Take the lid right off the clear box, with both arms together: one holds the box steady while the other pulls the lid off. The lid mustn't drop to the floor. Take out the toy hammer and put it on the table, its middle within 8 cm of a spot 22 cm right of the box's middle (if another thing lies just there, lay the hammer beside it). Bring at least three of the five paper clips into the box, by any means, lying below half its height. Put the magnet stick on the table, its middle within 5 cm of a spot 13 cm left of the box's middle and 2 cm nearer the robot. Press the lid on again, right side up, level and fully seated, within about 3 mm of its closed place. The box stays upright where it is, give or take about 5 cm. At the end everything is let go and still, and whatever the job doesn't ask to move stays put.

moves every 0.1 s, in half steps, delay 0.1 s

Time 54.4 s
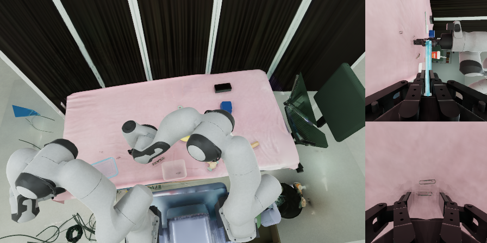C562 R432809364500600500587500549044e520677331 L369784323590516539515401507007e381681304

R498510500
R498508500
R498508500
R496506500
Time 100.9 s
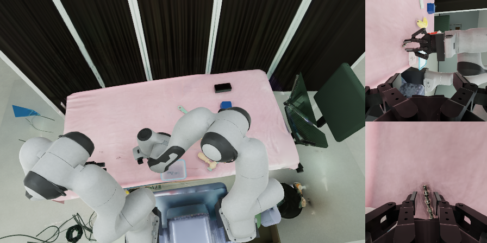C562 R451809348501600493468507595026e532666327 L396771330596524515524403503085e402662301

R494512503504502498474
R494512503504502498477
R494510501502500498487
R496510500500500498489
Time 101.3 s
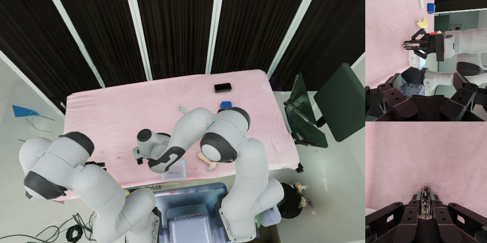C562 R451809349501600495468505595011e531666327 L396771330596524515524403503085e402662301

R498510500500500498489
R500510500498500500489
R500510500
R502510498
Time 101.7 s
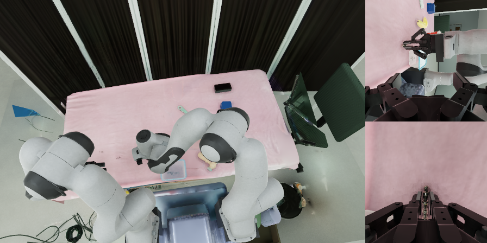C562 R450809349501600496468504595011e531667327 L396771330596524515524403503085e402662301

R502510498
R502510498
R502510498
R502510498
R502510498
R502510498
R502510498
R502510498
R502510498
R502510498
R502510498
R502510498
R502510498
R502510498
R502510498
R497494496
R491476493
R474470469494502497490
R456464446492504497490
R458466447492504497490
R463472437492506497490
R475478437491506495490
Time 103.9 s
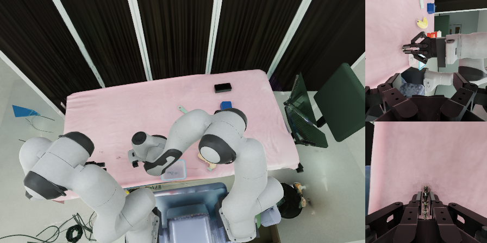C562 R444807342500600494469506595011e529667326 L396771330596524515524403503085e402662301

R483482438491506495490
R490484450491506495490
R493488459493506495490
R498492468495504495490
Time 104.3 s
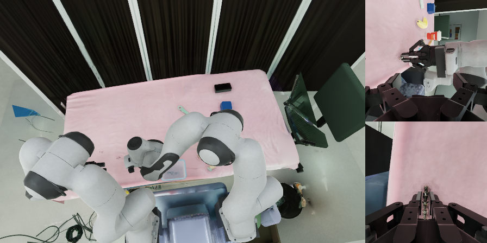C562 R442807335501600491471509595011e527667325 L396771330596524515524403503085e402662301

R497494471495504495490
R499496474494504497490
R499494476494504497490
R498492480
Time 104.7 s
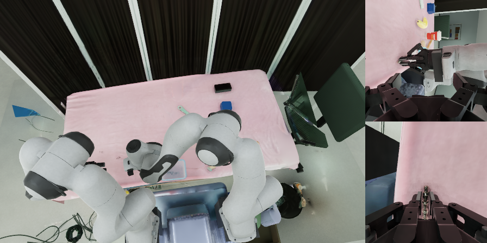C562 R442809331502599490473511596011e526668325 L396771330596524515524403503085e402662301

R498494484
R498498484
R500500486
R499502488
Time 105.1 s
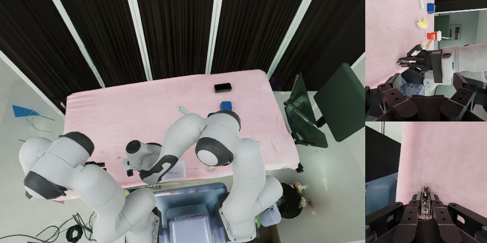C562 R441809331502599490473511596011e526668325 L396771330596524515524403503085e402662301

R501502488
R501502488
R501502488496500498519
R501502488496500498519
R501502488496500498518
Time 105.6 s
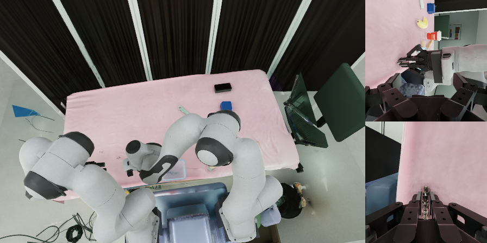C562 R441809330503599489473511596020e526668325 L396771330596524515524403503085e402662301

R499498494498500500509
R500496498
R500494500
R500492500
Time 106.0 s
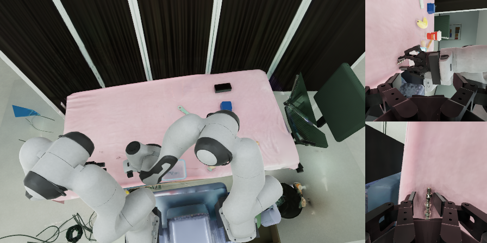C562 R442810329503599489473512596030e525669325 L396771330596524515524403503085e402662301

R500492500
R500492500
R500494500
R500494500
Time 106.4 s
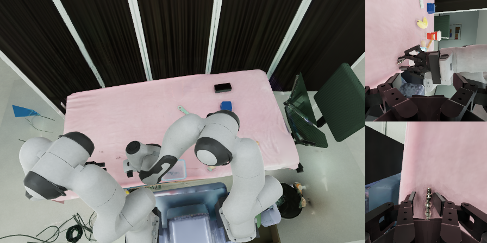C562 R441810329503599488474512596030e525669325 L396771330596524515524403503085e402662301

R500494500
R500494500
R500494500
R502494500
R502496502
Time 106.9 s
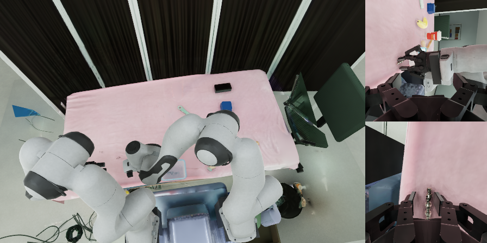C562 R441810329503599488473512596030e525669325 L396771330596524515524403503085e402662301

R502498502
R504498502
R504498502
R504498502
R504498502
R504498502
R504498502
R504500502
R504500500
R504500500
R504500500
R504462502
R503424504
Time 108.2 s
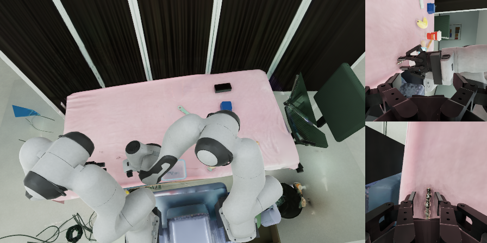C562 R441809329503599488473512596030e527667324 L396771330596524515524403503085e402662301

R514396518500500500540
R528380532502500498540
R551388548502500498540
R565400558502498498540
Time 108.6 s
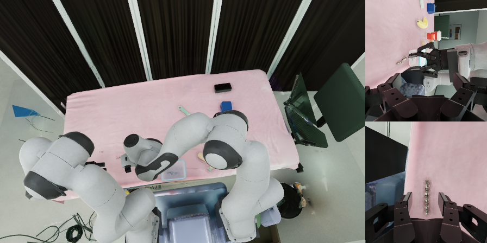C562 R443793333503599487474513596051e533661319 L396771330596524515524403503085e402662301

R575410563502498500534
R577416564502498500524
R555440543504498500515
R532464520504498498506
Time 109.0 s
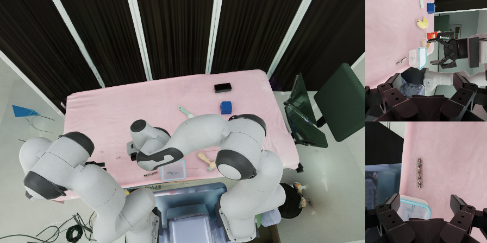C562 R453781344502599487474514596085e541654310 L396771330596524515524403503085e402662301

R510484499
R499494490
R495498491
R495498495
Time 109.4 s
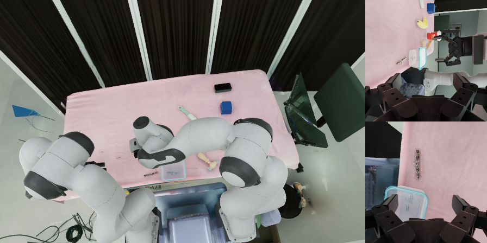C562 R455779344503599488474512596085e542653306 L396771330596524515524403503085e402662301

R494496499
R496496500
R496496502
R498496502
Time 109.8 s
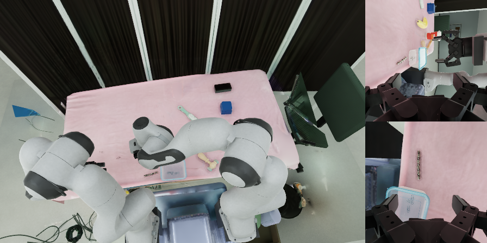C562 R455779343503599488474512596085e542653306 L396771330596524515524403503085e402662301

R498498504
R498498504
R498498502
hold
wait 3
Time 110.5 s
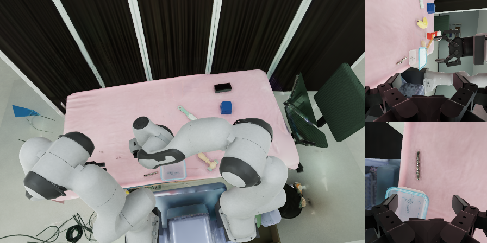C562 R455779344503599488474512596085e542653306 L396771330596524515524403503085e402662301

hold
hold
hold
hold
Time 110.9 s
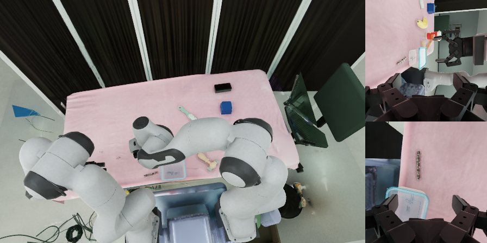C562 R455779344503599488474512596085e542653306 L396771330596524515524403503085e402662301

hold
hold
hold
hold
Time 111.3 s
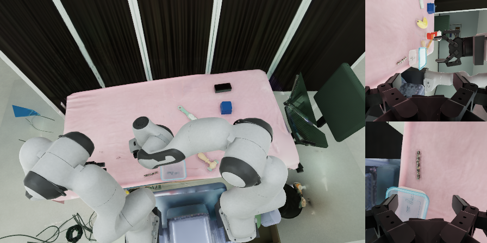C562 R455779344503599488474512596085e542653306 L396771330596524515524403503085e402662301

done
